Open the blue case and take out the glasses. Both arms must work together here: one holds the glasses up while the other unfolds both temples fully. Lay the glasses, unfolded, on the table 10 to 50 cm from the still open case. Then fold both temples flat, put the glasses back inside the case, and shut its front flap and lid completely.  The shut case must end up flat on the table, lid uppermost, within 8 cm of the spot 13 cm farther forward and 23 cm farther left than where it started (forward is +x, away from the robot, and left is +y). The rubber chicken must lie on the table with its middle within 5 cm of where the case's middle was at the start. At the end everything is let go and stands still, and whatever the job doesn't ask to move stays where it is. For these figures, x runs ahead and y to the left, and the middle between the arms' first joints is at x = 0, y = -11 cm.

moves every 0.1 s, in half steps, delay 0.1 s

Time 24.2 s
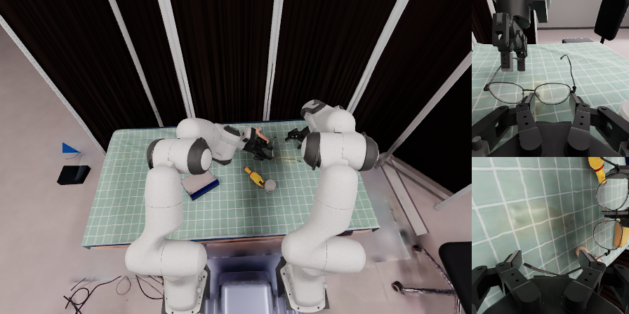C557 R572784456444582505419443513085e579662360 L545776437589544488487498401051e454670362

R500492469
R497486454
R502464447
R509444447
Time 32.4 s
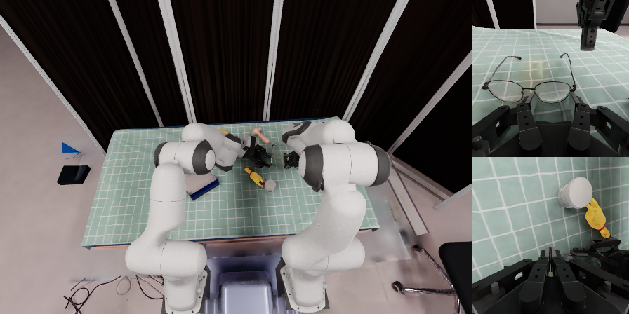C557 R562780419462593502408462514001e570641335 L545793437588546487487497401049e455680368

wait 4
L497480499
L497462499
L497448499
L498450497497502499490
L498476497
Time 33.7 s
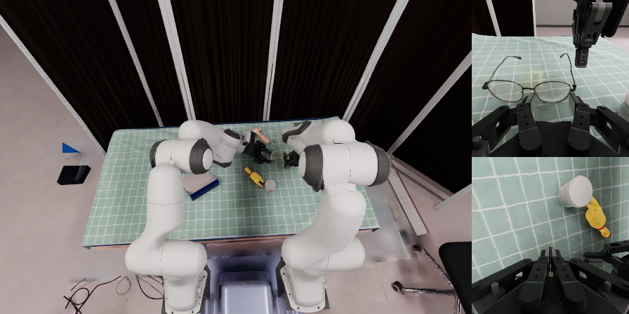C557 R562780420462593502408462513001e570642336 L544784437588545486487496401049e454675365

R504502554
R499502562
R493502559
R479502553
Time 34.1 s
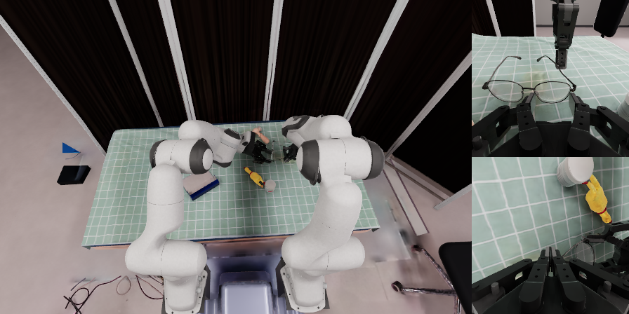C557 R562781431462593502408462513001e569645342 L544784437588545486487496401049e454675365

R470500550
R465500539
R466500529
R475500513
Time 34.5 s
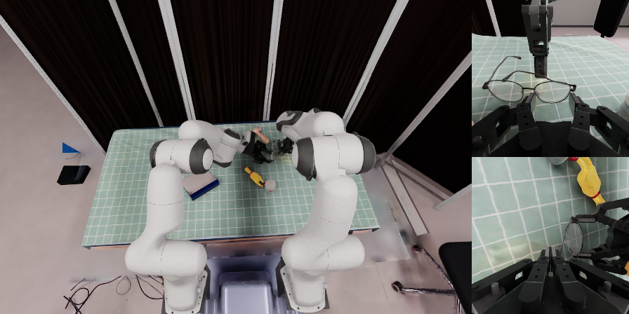C557 R556781441462593502408462513001e568649348 L544784437588545486486496401049e454675365

R479500508
R489498505
R493500504
R501500502
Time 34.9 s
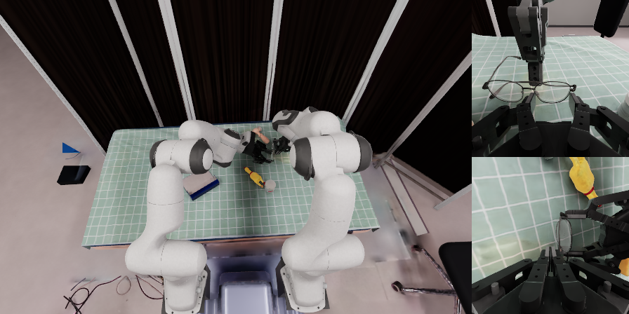C557 R552781442462592502408462513001e566650349 L544784437588545486487496401049e454675365

R503498501
R523492507
R541486512
R552474529
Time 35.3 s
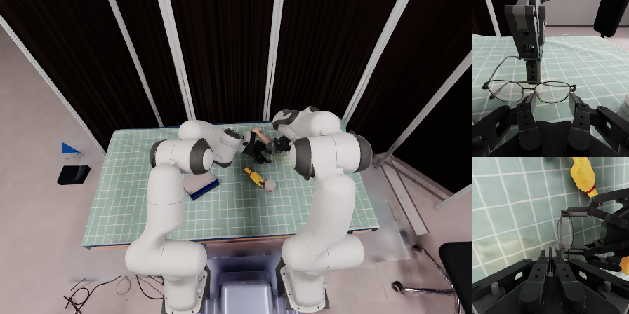C557 R554781444462593502408462514001e567651349 L544784437588545486486496401049e454675365

R546468542
R531470542
R529482546
R530490554
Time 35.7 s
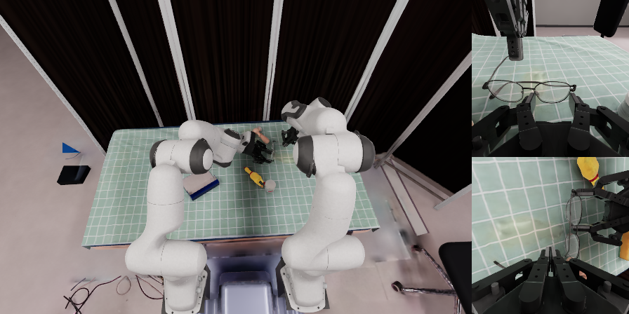C557 R562775451462592502408462513001e569652351 L544784437588545486486496401049e454675365

R526492552
R521504551
R517514553
R512536537
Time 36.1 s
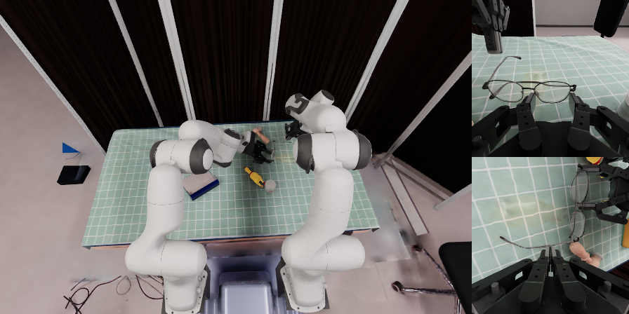C557 R567775462462593502408462513001e571658358 L544784437588545486486496401049e454675365

R508550512
R498532471
R491508456
R484492441
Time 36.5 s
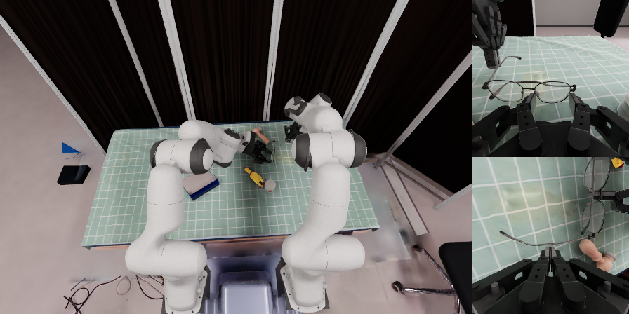C557 R568783463462593501408463514001e572663362 L544784437588545486486496401049e454675365

R480494439
R470498446
R467498455
R475494471
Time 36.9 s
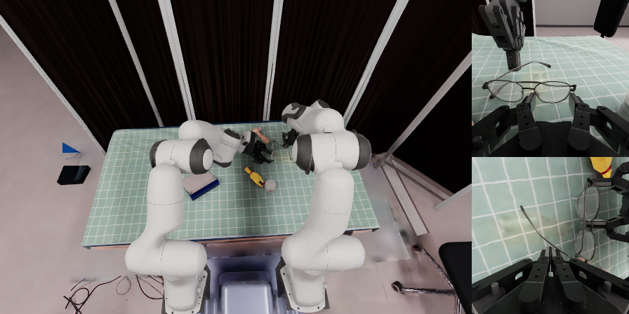C557 R564782453462593501408462514001e570656356 L544784437588545486486496401049e454675365

R478496481
R479498485
R476498485
R480498487
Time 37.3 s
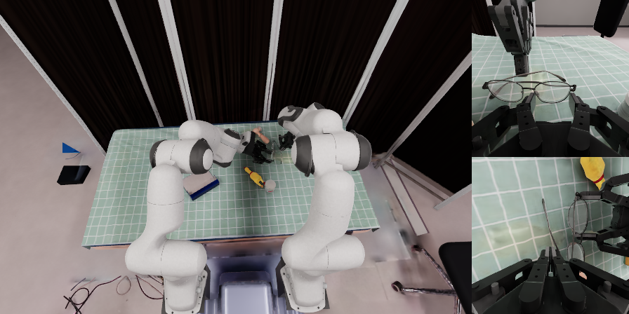C557 R558782448462593502408462513001e568653353 L544784437588545486486496401049e454675365

R490496492
R491496496
R488498496
R483498496
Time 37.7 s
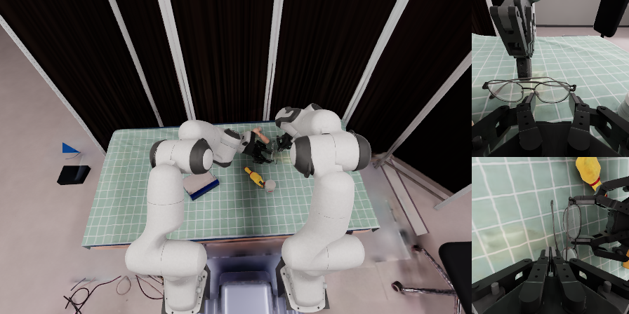C557 R555782447462593502408462513001e567653352 L544784437588545486486496401049e454675365

R485498495
R488496496
R495496496
R497496495
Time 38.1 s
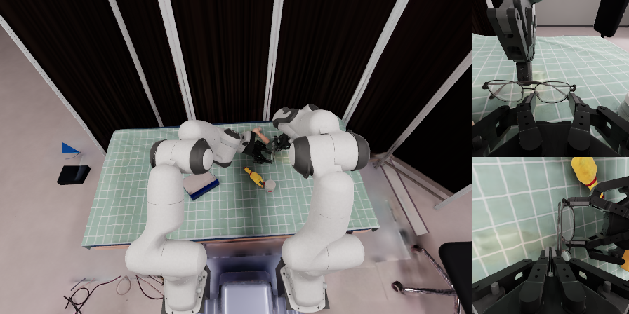C557 R553782447462593502408463513001e567653352 L544784437588545486487496401049e454675365

R498498497
R498498497
R498498497
R498498497
R498498497
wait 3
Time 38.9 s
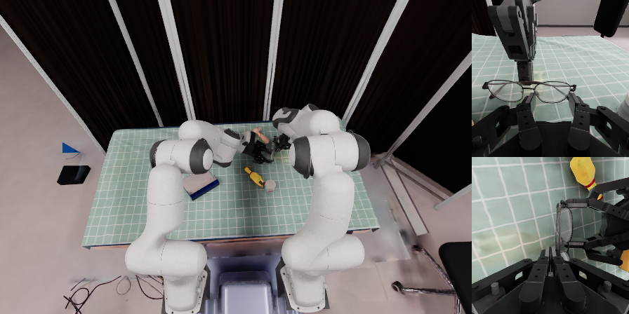C557 R553781446462593502408462514001e567652351 L544784437588545486486496401049e454675365

hold
R509498499
R516496499
R532490494 L489490498503504505490
R541486490 L479480492506508510490
R520484483510482501499 L456460483513514520490
R493486478520462502499 L444450476514518526490
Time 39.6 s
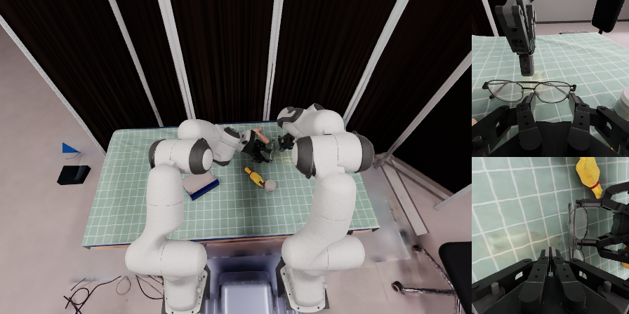C557 R558779445462592502408462511001e568651350 L542781436585550485483500402049e454671363

R460488471527452504499 L435452473515520531490
R451488472528448506499 L435460473514520529490
R450488470528448506499 L421480465514520529490
R452488473528448506499 L404492461514520529490
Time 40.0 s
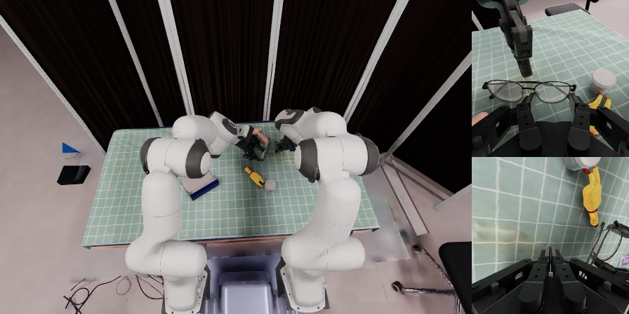C557 R550777440458591504413461471001e569647345 L529772432571567481468507405049e454658353

R451488472529448505499 L392506457517522530490
R451488472528448506499 L390514458517520530490
R450488470528448506499 L391518456517520530490
R450488470528448506499 L389516457515520528490
